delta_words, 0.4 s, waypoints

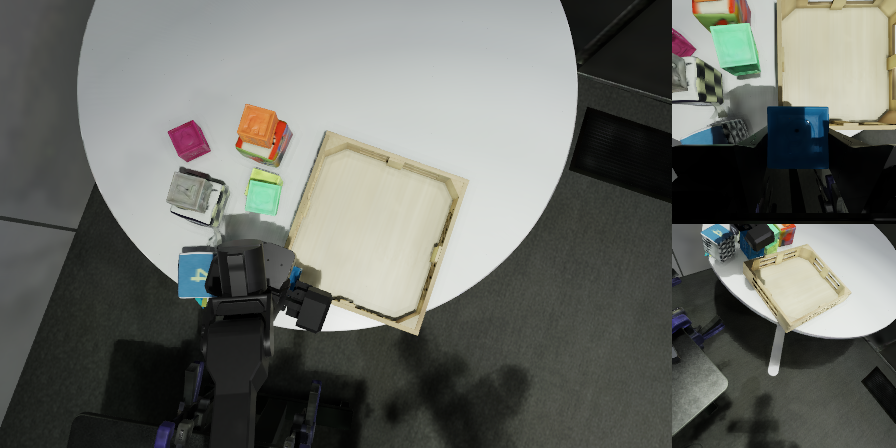R -92 802 -5, 12 94 31, 94 -1 -35, 44. Camera 942, 0 99 11, 100 0 0

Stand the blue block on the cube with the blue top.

R left 109 down 1 away 6 ccw 17 close 10
